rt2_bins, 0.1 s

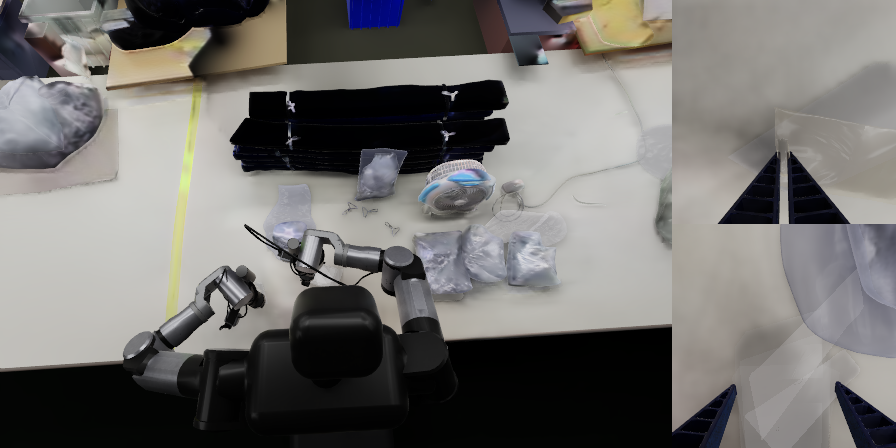R 343 55 27, 5 14 -99, 93 -37 0, 84. L 253 264 17, 0 0 -100, 52 85 0, 8. Camera 20 -28 1292, 37 -2 -93, -6 -100 -1

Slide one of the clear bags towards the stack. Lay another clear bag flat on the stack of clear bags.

0 130 131 126 128 128 128 56 128 128 128 128 128 128 255
